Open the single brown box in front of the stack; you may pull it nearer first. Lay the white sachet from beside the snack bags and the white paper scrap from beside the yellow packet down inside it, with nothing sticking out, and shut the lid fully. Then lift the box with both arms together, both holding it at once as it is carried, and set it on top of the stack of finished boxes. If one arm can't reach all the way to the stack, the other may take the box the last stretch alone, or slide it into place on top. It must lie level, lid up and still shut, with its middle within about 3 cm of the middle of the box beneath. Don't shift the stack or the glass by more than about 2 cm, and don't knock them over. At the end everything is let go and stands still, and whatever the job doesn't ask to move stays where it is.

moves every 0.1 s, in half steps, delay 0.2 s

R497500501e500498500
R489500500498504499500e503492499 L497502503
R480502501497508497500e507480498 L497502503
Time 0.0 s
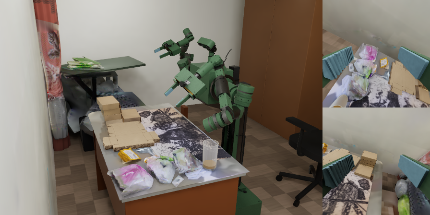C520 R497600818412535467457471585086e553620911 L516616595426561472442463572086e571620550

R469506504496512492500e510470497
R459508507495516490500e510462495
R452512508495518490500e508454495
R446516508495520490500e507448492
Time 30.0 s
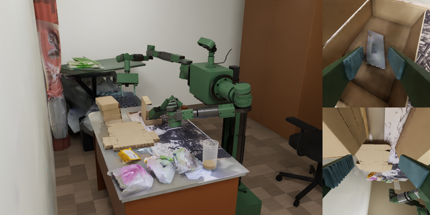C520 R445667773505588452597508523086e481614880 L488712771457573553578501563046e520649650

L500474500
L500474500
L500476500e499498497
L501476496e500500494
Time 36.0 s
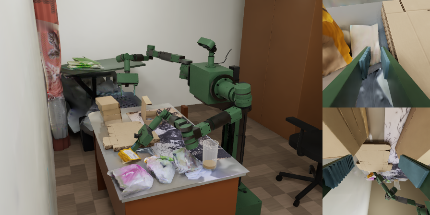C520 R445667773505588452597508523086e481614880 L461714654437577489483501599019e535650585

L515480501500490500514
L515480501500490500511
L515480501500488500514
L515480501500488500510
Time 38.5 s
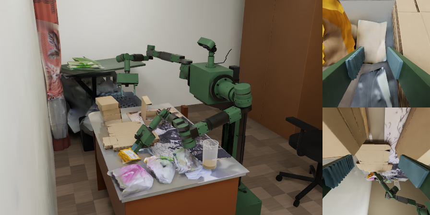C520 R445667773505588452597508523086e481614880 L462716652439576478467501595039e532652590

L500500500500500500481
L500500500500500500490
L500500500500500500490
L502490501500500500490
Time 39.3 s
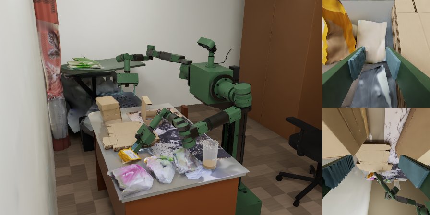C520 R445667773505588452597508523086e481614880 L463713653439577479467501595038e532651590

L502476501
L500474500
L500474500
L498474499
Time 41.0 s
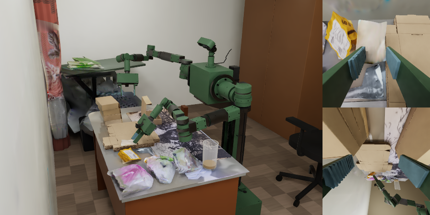C520 R445667773505588452597508523086e481614880 L465699666438578490485501599038e528640595

L595490768501604498490e457464591
L633488769502612501490e460462598
L659488742504608501490e469464597
L666490696503594503490e476468589
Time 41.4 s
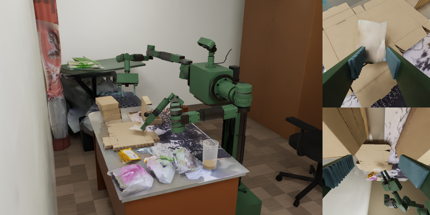C520 R445667773505588452597508523086e481614880 L486697721449578537559500581038e521634611

L645492641503574503490e484474573
L593496578503544503490e493484544
L535498527501516503490e498494516
L505500504
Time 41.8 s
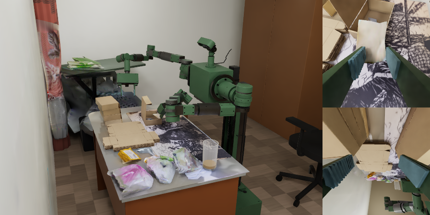C520 R445667773505588452597508523086e481614880 L512696747470576557589500547038e517630623

hold
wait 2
L490504511e498498510
L464512534499500497490e497498533
L440520561e494496559
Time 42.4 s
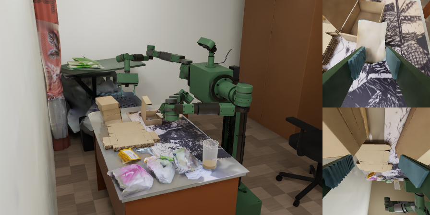C520 R445667773505588452597508523086e481614880 L509697748470576557589501546038e517629628

L423520579e496496577
L419514583e498496582
L431506573e501498573
L457502548502500501490e502500547
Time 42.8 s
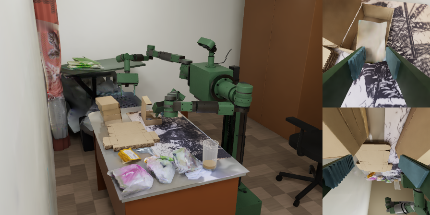C520 R445667773505588452597508523086e481614880 L495700762470577556589500546038e516629637

L486500521e502500518
L499500504
hold
hold
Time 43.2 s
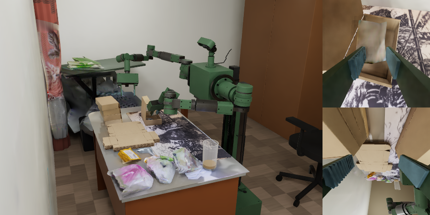C520 R445667773505588452597508523086e481614880 L490700768470576557589500546038e517629645

hold
L499510502
L499518502
L497522501
L497522501
L499524502
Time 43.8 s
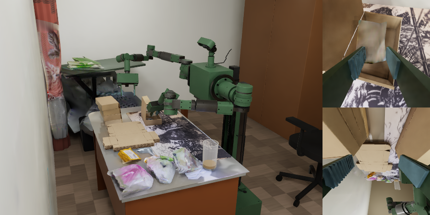C520 R445667773505588452597508523086e481614880 L490704768470577557589501546038e517631645

L500524500e503534499
L500522500e503536497
L502524501
L502522501
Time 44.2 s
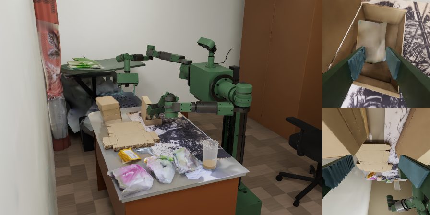C520 R445667773505588452597508523086e481614880 L490708769471577557589500546038e517635645

L500522500
L500514500
L500504500e503514499
L500500500500500500514
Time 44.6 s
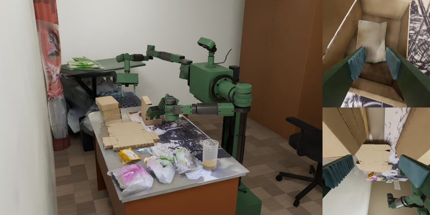C520 R445667773505588452597508523086e481614880 L490712769470577557589501545038e517639646

L500500500500500500511
hold
hold
hold
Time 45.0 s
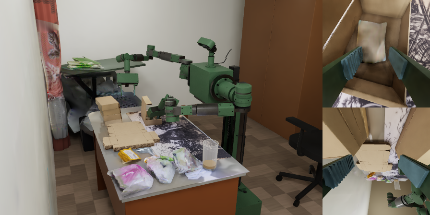C520 R445667773505588452597508523086e481614880 L490712769471577557589500545049e517640645

hold
L500490500
L500482500
L500476500
L500476500
L500476500
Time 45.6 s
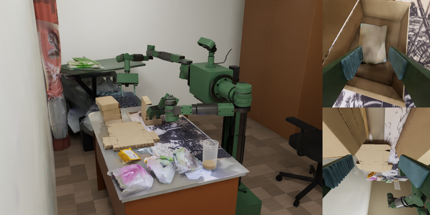C520 R445667773505588452597508523086e481614880 L490708769470576557589500546049e517638645

L501476498
L501476496e499500491
L502478494e500504489
L505480491
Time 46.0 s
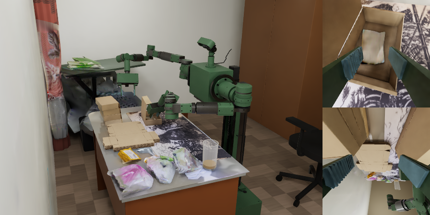C520 R445667773505588452597508523086e481614880 L490703768470576557589501546049e517636644

L507480488
L503490491
L499498496
hold
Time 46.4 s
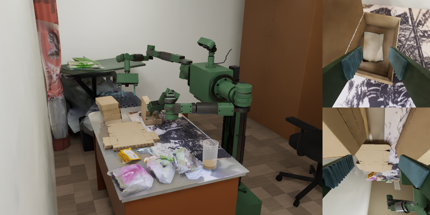C520 R445667773505588452597508523086e481614880 L491700767470576557589501545049e517635642

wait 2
L501500485e500506481
L504500446505500504500e502524435
L512496407511500506500e510542383
L519494388514500507500e524552358
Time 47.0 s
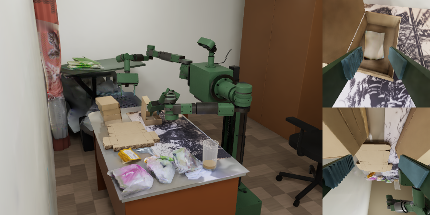C520 R445667773505588452597508523086e481614880 L491700762469575559589501545049e518638634

L525492396515498505500e532550369
L521494429509498503500e527534412
L509498469e513514464
L500498494
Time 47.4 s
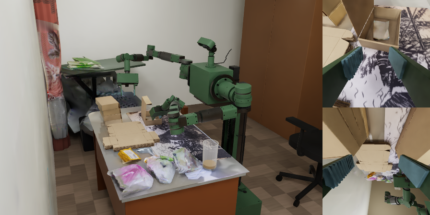C520 R445667773505588452597508523086e481614880 L496699741466569564589501546049e521645614

hold
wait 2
R509516505e508500507
R536558517504502501500e525500524
R575600529506502502500e545500542
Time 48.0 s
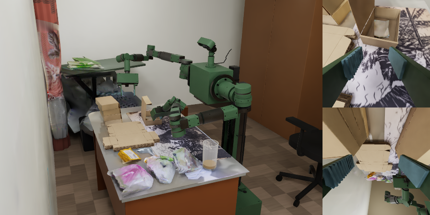C520 R447671774504588452597508523086e484614883 L496699741466568564589501546049e522646610

R612618536e559502553
R635608532e566502553
R630580521495498496500e558502544
R591544512493498495500e540502529
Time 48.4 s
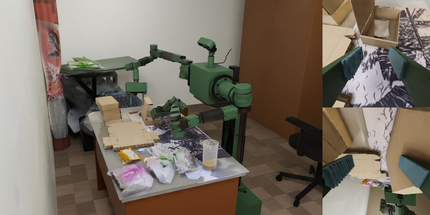C520 R471693780504588454597507523086e493614890 L496699741466568564589501546049e522646610

R537514505e517500512
R506500500
hold
hold
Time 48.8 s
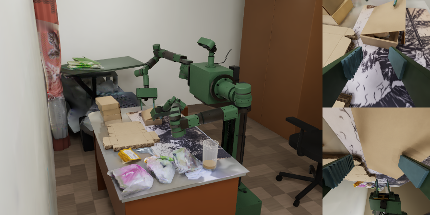C520 R479697781506587452597506524086e498615894 L496699741466568564589501546049e522646610

hold
R502512501
R506522502
R508526501502502501500
R508526501
R506526502
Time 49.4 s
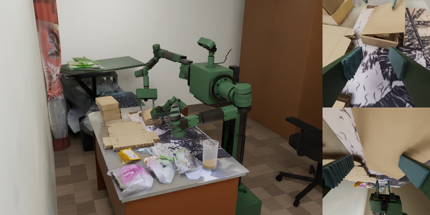C520 R479700781505588452597507522086e497615894 L496699741466568564589501546049e522646610

R502526501
R502518501
R502512501
R500510500
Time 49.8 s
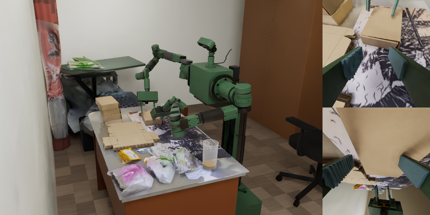C520 R480704781505588452597507522086e497616893 L496699741466568564589501546049e522646610

R500506500
hold
R499494502
R499482502
